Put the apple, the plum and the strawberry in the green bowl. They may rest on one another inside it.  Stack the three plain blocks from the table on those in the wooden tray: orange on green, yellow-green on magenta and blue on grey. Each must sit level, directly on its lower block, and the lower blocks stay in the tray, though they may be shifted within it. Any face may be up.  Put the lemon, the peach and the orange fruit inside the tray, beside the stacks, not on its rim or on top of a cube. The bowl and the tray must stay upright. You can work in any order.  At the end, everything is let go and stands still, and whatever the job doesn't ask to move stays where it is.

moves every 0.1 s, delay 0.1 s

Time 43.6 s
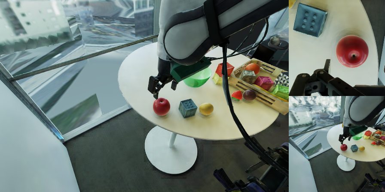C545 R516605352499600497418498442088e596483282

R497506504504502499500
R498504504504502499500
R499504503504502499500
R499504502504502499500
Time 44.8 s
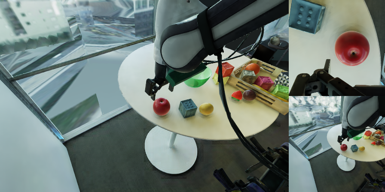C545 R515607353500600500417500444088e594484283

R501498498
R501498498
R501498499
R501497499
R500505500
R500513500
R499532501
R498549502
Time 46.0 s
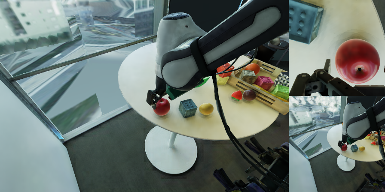C545 R517624352500600500417500444088e590489286

R493521505
R493511505
R492506506
R492504506
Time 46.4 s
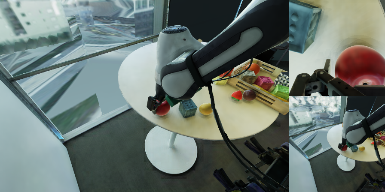C545 R517628352500600500417500444088e588492288

R494504505500500500460
R495504504500500500460
R496505503499500500460
R498505502499500499460
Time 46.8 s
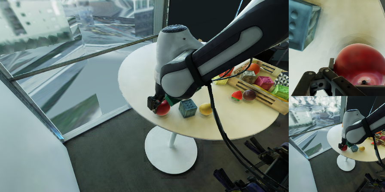C545 R516627352499600501417500444074e588492288

R499498500499500499460
R501491499499500499460
R501475500499500499460
R502459501
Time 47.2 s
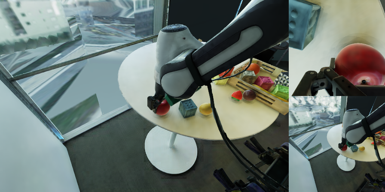C545 R516626353499600501417500444074e589490287

R510440509
R518426518
R534429535
R546438549498498499490
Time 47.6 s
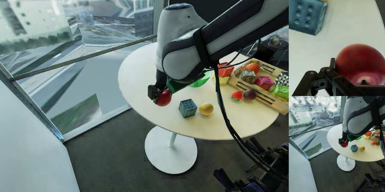C545 R518609358499600502416501445074e594486285

R558458560497498499490
R562475566497498499490
R562490567496498499490
R558498567496498500490
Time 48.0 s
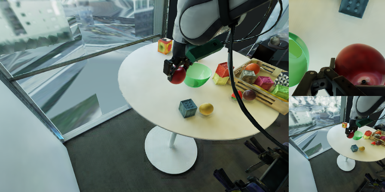C545 R537597378501600504416503445074e602483287

R552505566495497500490
R548509566495497501490
R540512559496497501490
R532514552496498501490
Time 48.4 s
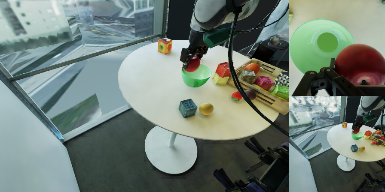C545 R556597397501600503416503445074e605486294

R521513539496498501490
R511512528496498502490
R502508517496497502490
R497505509496497502490
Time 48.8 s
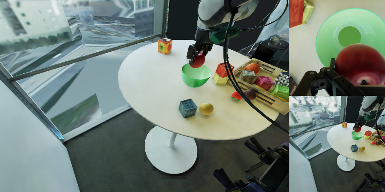C545 R563601407502600503416503445074e605490300

R495503504496498502490
R495501502496498502490
R496501501496498502490
R497501502497498501490
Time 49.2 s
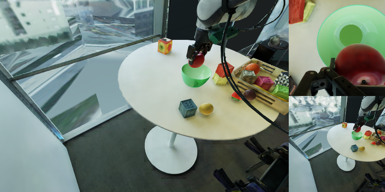C545 R562601407501600502417502444074e605492302

R499502502
R499502502
R499502500
hold
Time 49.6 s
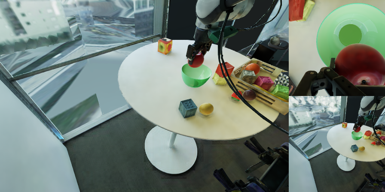C545 R562602408501600500418500443074e605493303

hold
R500499499
R500498499
R501498499
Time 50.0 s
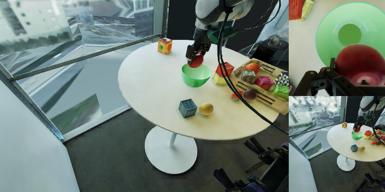C545 R561602408500600500418500443074e605494304

R501499499
R501499499
R501499499
R500505500
R500510501
R499524502
R499538503
R498547504
R498552506
R498545506
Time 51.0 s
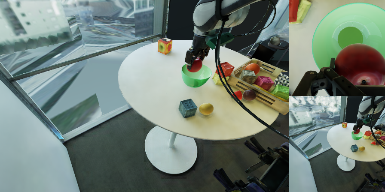C545 R562612407502600498418500443074e604497306

R498536506
R497525506502500502490
R497518506503500502490
R496511506503500502490
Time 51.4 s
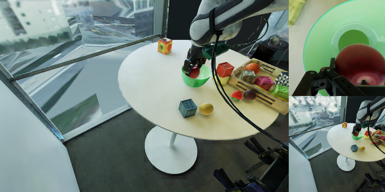C545 R562621407502600498418500443074e602501309

R497507506503500502490
R497504504502500501514
R498503503502500501512
R499503502502500501512
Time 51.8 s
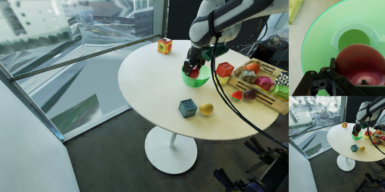C545 R562622407501600498417500444080e602502309

R499503501502500501506
R500497500
R500491499
R500476497
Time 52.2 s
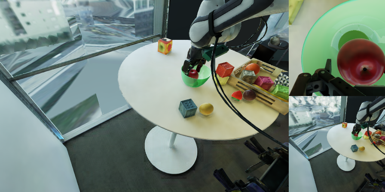C545 R562622407501600498417500444086e602501309

R501462496
R502449479501498501500
R505442461500497500500
R507450435500495500500
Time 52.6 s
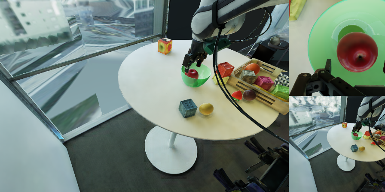C545 R561610407499600500418499443086e604495304

R510462415500493499500
R513479399500491498500
R515491393501490498500
R516502396503490499500
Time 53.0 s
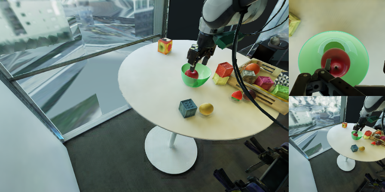C545 R561600385499600497422498438086e609482291

R517509401503491499500
R517514415504493500500
R515517429504494500500
R513517449504496500500
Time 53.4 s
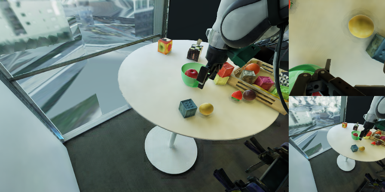C545 R563603360500600496427498432086e614474278

R511515465504498500500
R508510480504499500500
R506505490504500500500
R504501495504500500500
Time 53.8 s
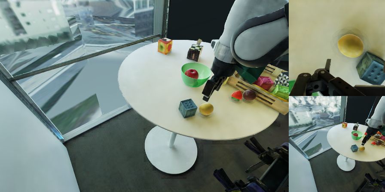C545 R565607352500600497429498430086e616472273

R502500497504501500500
R502499497504501500500
R502500497504501500500
R502500497
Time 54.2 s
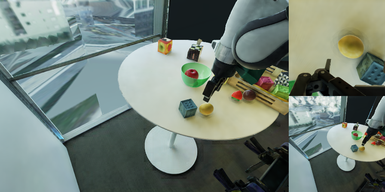C545 R565607352500600498429499429086e617471273

R502500497
R502499499
R502499501
R502500502
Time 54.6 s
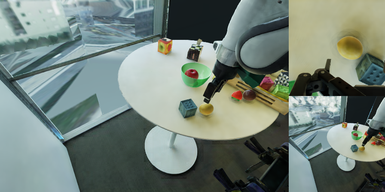C545 R566607351500600500428500430086e617471271

R501500502
hold
hold
hold
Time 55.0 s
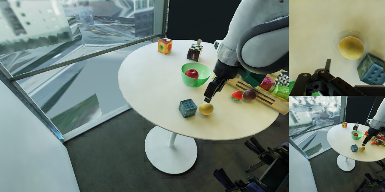C545 R566607351500600500428501430086e617471272

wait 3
R499506502
R498512503
R498524504
R497536505
R498547504
R498554503
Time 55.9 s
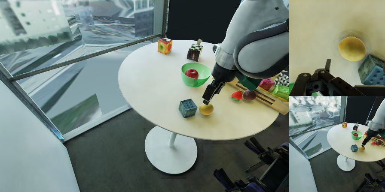C545 R566613352500600501428501430086e615473275

R498549502
R498542502
R497531502
R495522503
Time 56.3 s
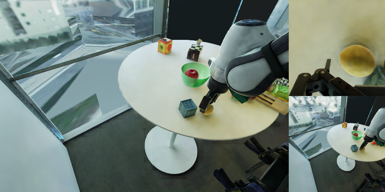C545 R567626351501600501428501430086e610477282

R495513503
R494508504
R494505503499500501460
R495503503499500501460
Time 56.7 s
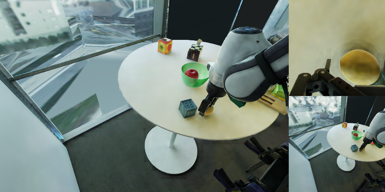C545 R567628351501600501428501430083e608478284

R495503502499500501460
R496503501499500501460
R496503500499500501460
R497504499499500501460
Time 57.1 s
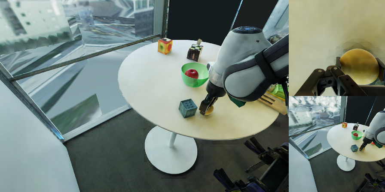C545 R566628352501600501428502430057e608478284

R498496498499500501460
R499489497499500501460
R500473497
R501458498
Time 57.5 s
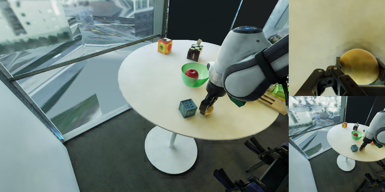C545 R566627352501600502428502430057e610477282

R515441504498502501490
R528430510498505500490
R549435521498509500490
R565443529498511500490
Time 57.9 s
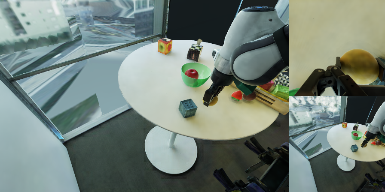C545 R571611356500600502425501434057e616473276

R578461535498513500490
R583475539497513500490
R584487540497514500490
R582494541497514500490
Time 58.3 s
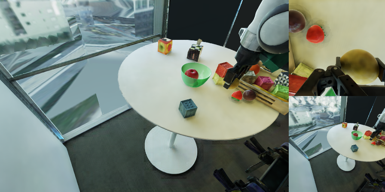C545 R595601368500600503415502447057e624470272

R579498542497514500490
R578501544496514501490
R577503546496515501490
R576504548496515502490
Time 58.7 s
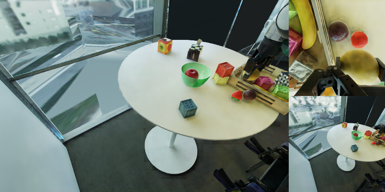C545 R620599379501600503407502463057e628471277

R576504550497515502490
R576505551497515502490
R574505550497514502490
R572506549496513502490
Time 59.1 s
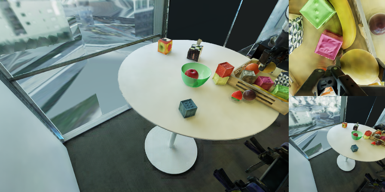C545 R645599392502600503402503481057e630475287

R561506544496510503490
R552507541497507503490
R536507533497504503490
R525506526498502503490
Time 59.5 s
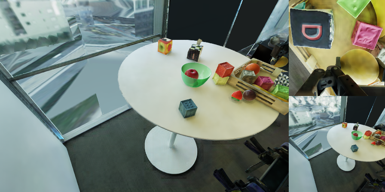C545 R663599402503600502400503492057e632481296

R511505518498500503490
R503504511498499504490
R498503507498498504490
R497503505498498504490
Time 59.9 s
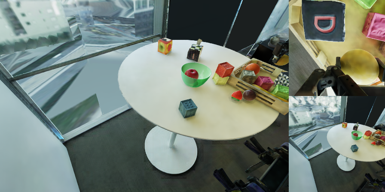C545 R667600406504600502400504494057e633484300

R498502504498498504490
R498503503498498504490
R499503503498498503490
R500503503499498502490
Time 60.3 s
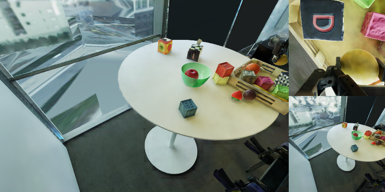C545 R666600406501600500400501493057e633485301

R499502502
R498501501
R497500500
R498499499
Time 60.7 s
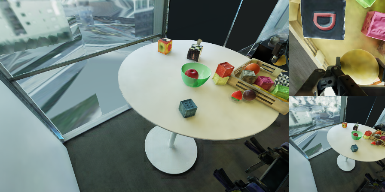C545 R667601407500600500400500492057e633486303

R499498499
R500498499
R500498499
R500498498
R499499498
R499499498
R499506499
R500512500
R500529500
R501546501
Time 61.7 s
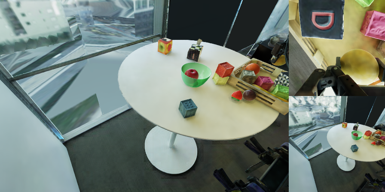C545 R666602407500600499400500492057e634487304

R502559502
R504567503
R504559503
R504547504
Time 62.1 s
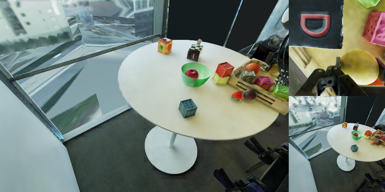C545 R665618406499600498400499492057e634491309

R504533504
R504523506
R504513506503500499490
R504508506503500499490
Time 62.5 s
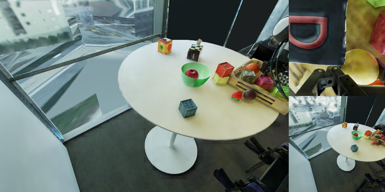C545 R665626406499600497400499493057e634495312

R504505506503500499514
R503504505503499499513
R503504503503499499513
R502504502503499499506
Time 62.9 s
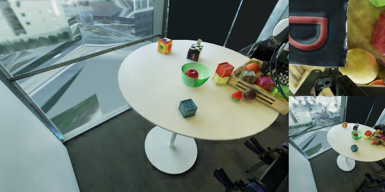C545 R666626406499600498400499493070e634496312

R502498499
R501492496
R501477496
R500461496
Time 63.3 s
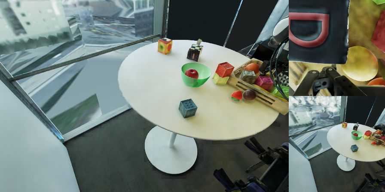C545 R666625407499600499400499492069e634494311

R494441495500499499500
R487427492499497499500
R469423490498494498509
R453425491498493498509
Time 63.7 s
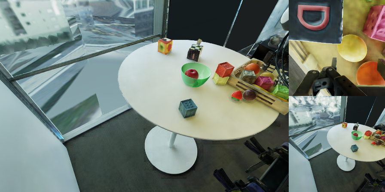C545 R663608409498600502401498488071e633489305

R434442490498492497507
R422460489498491497500
R415480488498490497500
R413494487498490497500
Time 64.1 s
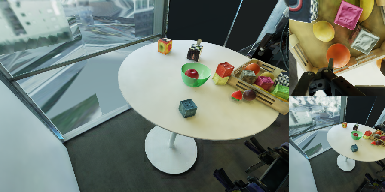C545 R640591410497600502403498477078e628482298

R417501486498491497500
R422503487498492496500
R435502489498494496500
R445501491499496496500
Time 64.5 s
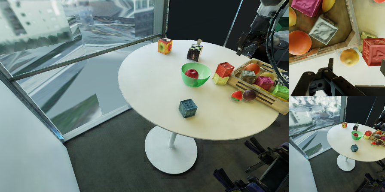C545 R613591408497600501406498465078e622481295

R463500493499498497500
R476500496499500497500
R490500498499501497500
R498500499499502496500
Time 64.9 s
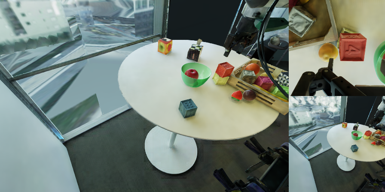C545 R602591406497600501408497461078e619481295

R502501499499502496500
R503501498499502496500
R503502498499502496500
R503502498499502496500
R501502498499502497500
